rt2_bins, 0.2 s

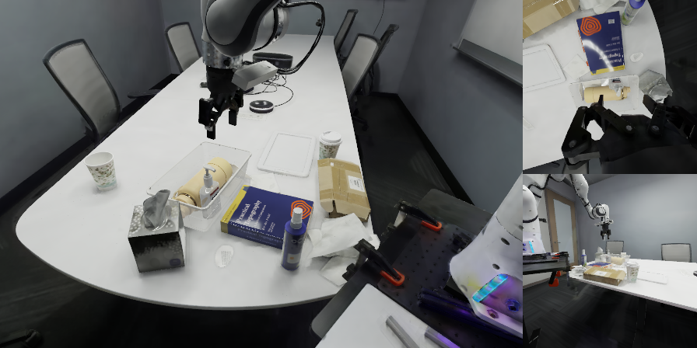R 618 131 298, 3 3 -100, -26 97 2, 88. Camera 91 543 641, 56 -59 -58, -71 -70 3

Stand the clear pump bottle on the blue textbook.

0 141 136 99 127 131 135 0
